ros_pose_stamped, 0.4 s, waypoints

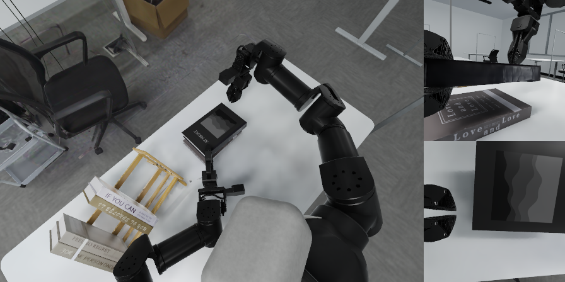R 506 -442 124, 0 25 -97, 100 1 0, 6. L 409 -198 127, 73 -67 -17, -18 6 -98, 34. Camera 177 14 1000, 26 -26 -93, -70 -71 0
right_pose: {position: {x: 0.5058, y: -0.4415, z: 0.1245}, orientation: {x: -0.699, y: -0.703, z: -0.090, w: 0.091}}
right_gripper: {position: 0.0057}
left_pose: {position: {x: 0.4089, y: -0.1977, z: 0.1265}, orientation: {x: -0.335, y: 0.688, z: -0.599, w: 0.236}}
left_gripper: {position: 0.0338}

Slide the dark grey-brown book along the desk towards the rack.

right_pose: {position: {x: 0.5204, y: -0.4027, z: 0.1013}, orientation: {x: -0.700, y: -0.702, z: -0.092, w: 0.091}}
right_gripper: {position: 0.0044}
left_pose: {position: {x: 0.4140, y: -0.2054, z: 0.0797}, orientation: {x: -0.350, y: 0.674, z: -0.604, w: 0.241}}
left_gripper: {position: 0.0277}
